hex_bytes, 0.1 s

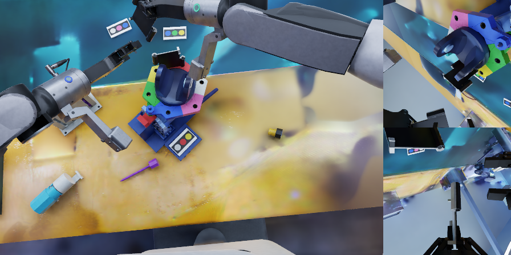R -131 542 411, -77 44 46, -63 -48 -61, 3. L -171 587 322, 49 51 70, -68 73 -6, 50. Camera 854, -6 97 25, 100 6 0

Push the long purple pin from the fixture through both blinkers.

84B7D275884485479BFFF85D7F980E7F385E87E48A
